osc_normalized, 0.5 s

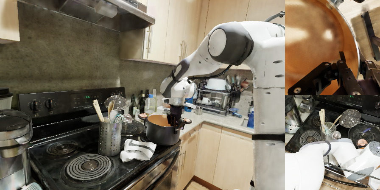R 428 -366 151, -2 0 -100, -90 43 1, 25. Camera 95 453 515, 57 -80 -18, -80 -59 7

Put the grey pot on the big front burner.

[-0.002, 0.002, 0.003, -0.003, -0.007, -0.003, 1.00]
